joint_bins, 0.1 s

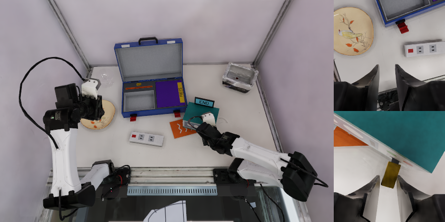R joints 50 57 27 -29 29 24, 188 -192 60, 67 3 -74, 22 -96 16, 24. L joints 7 57 79 -70 14 17, 216 305 288, 68 -17 -71, -25 -97 -1, 22. Camera -179 -3 962, 50 3 -86, 0 -100 -3

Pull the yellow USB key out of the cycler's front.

133 131 130 129 128 128 0 128 128 128 128 128 128 68
